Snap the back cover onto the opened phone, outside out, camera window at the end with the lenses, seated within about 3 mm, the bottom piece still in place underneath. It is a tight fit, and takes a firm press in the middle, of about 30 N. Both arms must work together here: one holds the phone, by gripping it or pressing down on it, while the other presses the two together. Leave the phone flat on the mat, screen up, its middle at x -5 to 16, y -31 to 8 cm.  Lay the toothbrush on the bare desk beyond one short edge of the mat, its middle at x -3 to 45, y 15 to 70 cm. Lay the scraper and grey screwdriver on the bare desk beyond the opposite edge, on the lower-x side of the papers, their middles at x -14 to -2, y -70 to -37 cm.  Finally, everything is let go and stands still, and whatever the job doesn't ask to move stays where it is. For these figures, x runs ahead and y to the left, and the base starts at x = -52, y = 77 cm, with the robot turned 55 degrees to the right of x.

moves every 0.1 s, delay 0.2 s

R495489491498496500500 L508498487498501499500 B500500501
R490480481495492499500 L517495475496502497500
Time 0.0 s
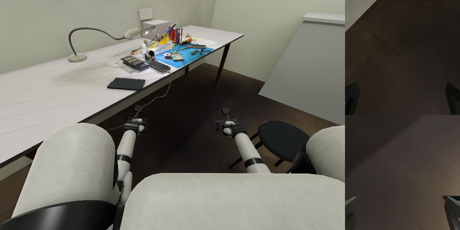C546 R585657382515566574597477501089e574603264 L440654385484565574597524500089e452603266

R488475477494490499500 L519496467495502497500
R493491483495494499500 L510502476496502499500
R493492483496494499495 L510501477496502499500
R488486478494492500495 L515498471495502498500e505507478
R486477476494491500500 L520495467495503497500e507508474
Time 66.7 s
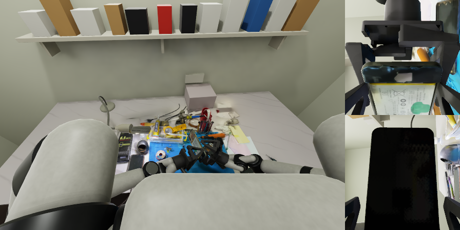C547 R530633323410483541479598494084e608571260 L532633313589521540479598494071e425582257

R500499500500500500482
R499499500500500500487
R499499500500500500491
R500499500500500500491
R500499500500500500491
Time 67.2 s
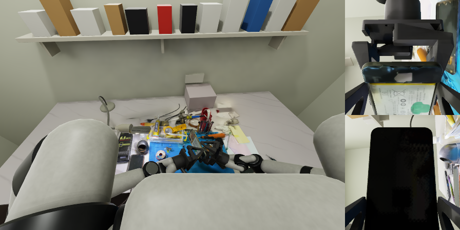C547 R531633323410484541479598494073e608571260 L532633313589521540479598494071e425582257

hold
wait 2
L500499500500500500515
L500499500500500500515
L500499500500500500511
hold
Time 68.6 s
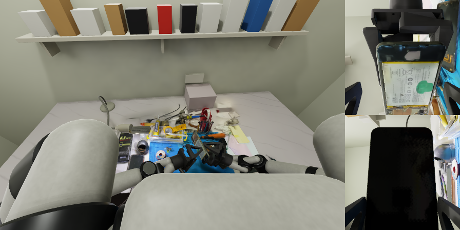C547 R537636321409490541488599497073e610567259 L528632312587526541477596487085e422579256

R509504496510496483490 L495499502484495508493e493491498
R510505496510496483490 L494501503484494508493
R511506495509496483490 L495504499483494508500
R511505495509496483490 L497501500483494507495
R511505496510496483490 L496500502483494508500
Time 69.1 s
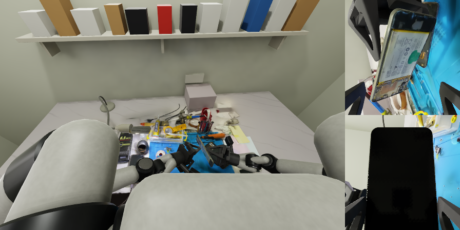C547 R542640318407513535518597513073e614559257 L528632312578550538467584456075e419574256

R511505497510496482490 L496500501483494508495
R510505496510496483490 L498499501484494507500e501490514
R510504496510496483490 L500499501484494507495e503491517
R511505497510497483490 L501497504485495507500
R510504497510497483490 L503495506485494505494
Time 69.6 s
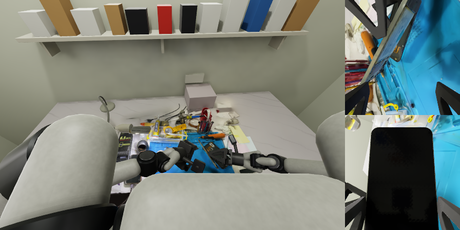C547 R547644316413536533546583530073e616553256 L525634312565571527462560430067e419572260

R510504497510496483490 L505495503484493504500
R510504496510496483490 L505496503484493504494
R511504497510497483490 L506495503484493504500e511499521
R510504497510497483490 L506495505484492504493e512498523
R510504498510496483490 L505497506485492504494
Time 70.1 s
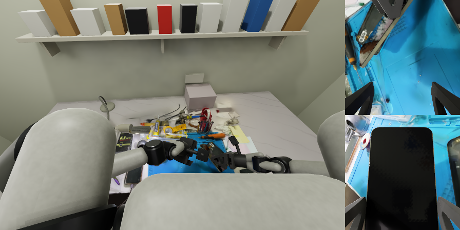C547 R553648314426557536567559544073e617548255 L526633314555583512468534411058e423573266

R510503498510496484490 L505499505485491503492
R510503498510496484490 L506500503484491502494
R510504498510497483490 L508500504484490501491
R510504498510497483490 L508500505485489500493
R509505499509496483490 L510500504486488499489
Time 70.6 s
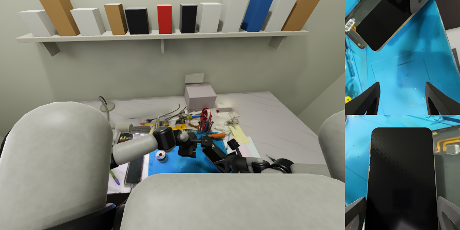C547 R559652312444571543578528556073e618546254 L527634316548588497483506402043e430576273

R509506501509496483490 L510501504487486498493e516511507
R507507512507497489490e500512499 L512503502488486497489e516513503
R501508518504498496490e499516501 L510503505491487497492
R499507513503499498490 L509501503493491497500
R495506500 L510503501492489497492
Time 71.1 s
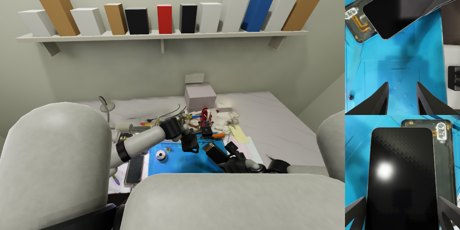C547 R565655317460576551580501560073e617548254 L530634321551586492507487401024e437582275

R499503499 L511504505492485496492
L510502502495491496500
L510502499494492497493
L508502502493490497493
L510502503494489496500
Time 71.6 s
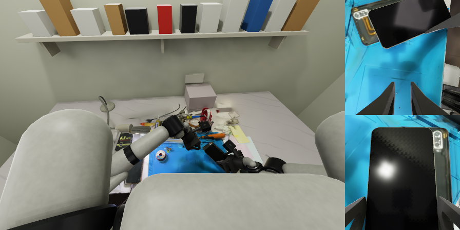C547 R564656317460576551579501561073e617551254 L532636323556583493523476406013e443590272

L509503501494490497492
L509503501494491497495
L509502502494491497500
L508501501495492497500
L506500498497496498500
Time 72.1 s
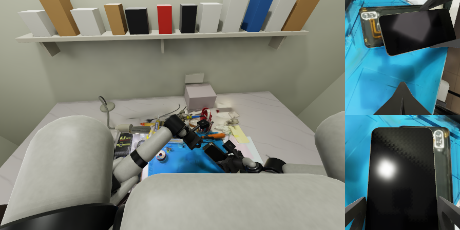C547 R564656317460576551579500562073e617551254 L535637326560580497539467414000e450596269

L504499497e500499501
L503499498e499497503
hold
hold
hold
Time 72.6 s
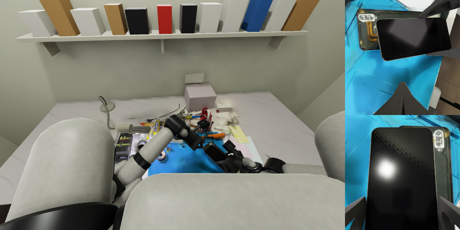C547 R564656317460576551579500562073e617551254 L537638324562578497541463417000e452598267

hold
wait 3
R500502508500501500490
R501506517500503500490
R501506521500503500490
R498505516500503501490
